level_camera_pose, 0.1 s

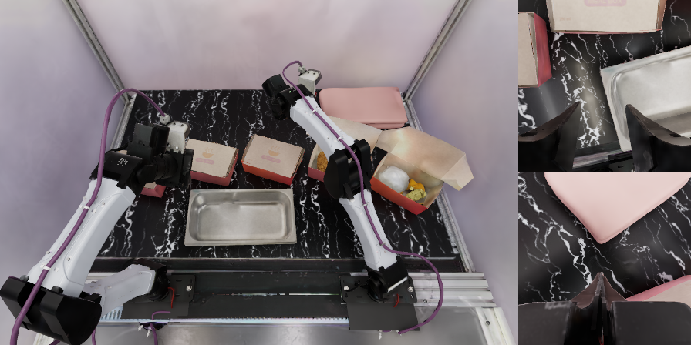R 169 720 653, 64 48 60, 75 -23 -62, 0. L -224 662 377, 14 81 57, 97 0 -24, 49. Camera 853, -1 86 51, 100 1 0
R542680413564548560575477438000 L444665344514581557597500476049

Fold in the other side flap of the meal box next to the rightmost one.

R543679414562547562576483437000 L444665344514581556597500476050
